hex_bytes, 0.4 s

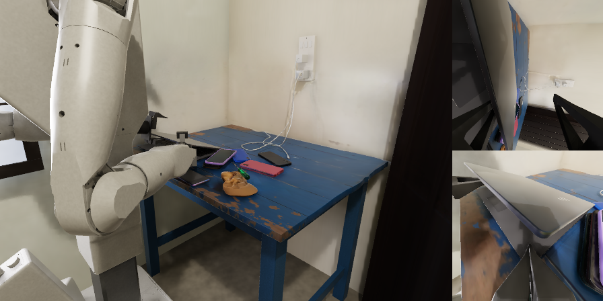R -172 387 1041, -12 44 89, 99 1 13, 0. L -274 284 1170, 67 21 71, 14 -98 16, 90. Camera 411, 0 31 95, 100 0 0

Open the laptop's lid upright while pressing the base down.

8077F67FD800800800FFF7EE9F88988D47D6802002
